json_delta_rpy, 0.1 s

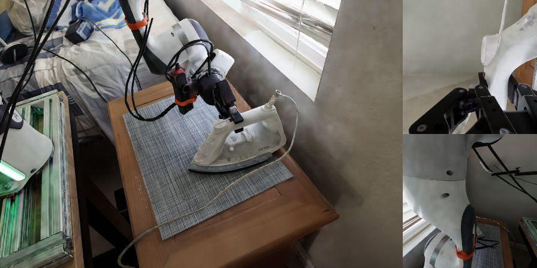R 471 -130 114, -4 -100 -3, 0 3 -100, 28. Camera 286 -488 538, 17 65 -74, 91 -40 -13

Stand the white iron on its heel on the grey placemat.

{"arm": {"position": {"x": 0.1, "y": 0.0, "z": 3.6}, "grip": 0.00}}
